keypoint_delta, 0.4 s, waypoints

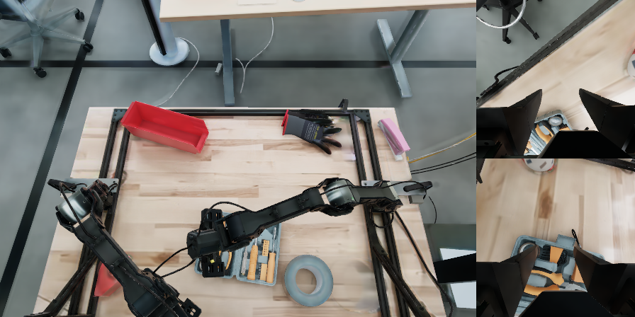R -120 943 163, -49 87 4, -6 -8 100, 57. L -197 937 16, 0 100 0, -83 0 56, 65. Camera 1014, -1 90 43, 100 2 0

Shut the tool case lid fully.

R484500521469483515500496505 L500500500504500497496500502
